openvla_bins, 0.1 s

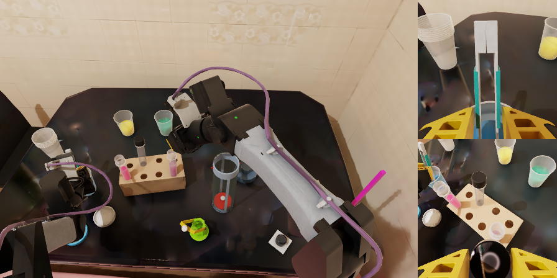R -76 -5 671, -60 11 79, 65 -50 57, 30. L -402 97 800, -31 -47 83, 94 -25 21, 19. Camera 788, 0 -64 -77

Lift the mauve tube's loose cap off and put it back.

122 126 137 124 135 129 0 128 130 130 128 128 128 53
